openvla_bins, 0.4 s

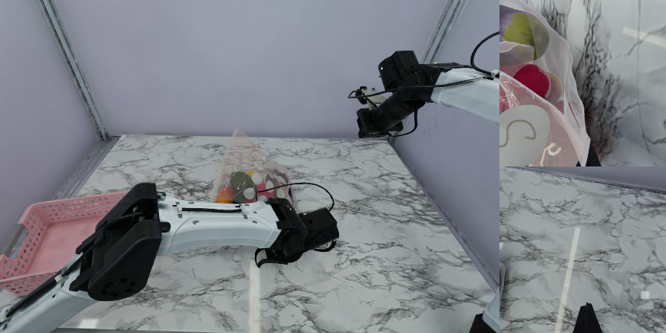R 309 -90 683, -11 28 95, 98 -10 15, 0. L 50 167 644, -12 10 99, 25 97 -6, 3. Camera 574, 2 -76 -65

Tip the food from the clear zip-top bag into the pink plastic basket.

128 128 128 128 128 128 0 127 115 119 129 128 127 0
